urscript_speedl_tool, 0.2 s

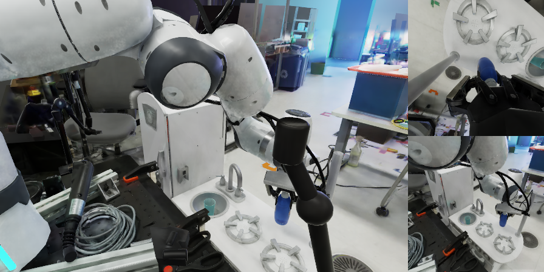R 277 561 655, 4 100 8, -91 1 42, 43. Camera 677, 0 42 91, 100 0 0

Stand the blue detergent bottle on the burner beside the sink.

speedl(in_tool([0.000, 0.002, 0.004, 0.00, 0.00, -0.01]), a=5)
rq_move(246)
